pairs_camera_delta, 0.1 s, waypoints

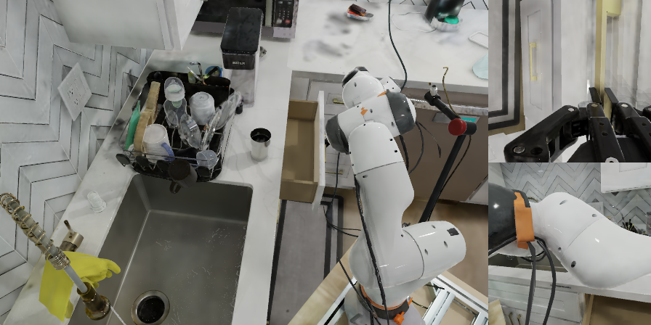R 336 -79 1474, -60 61 52, -80 -47 -38, 11. Camera 931, 0 -65 -76

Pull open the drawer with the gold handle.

position x=+73 y=+10 z=-9 rotation rx=+0.6 ry=+0.0 rz=+0.1 grip=-11
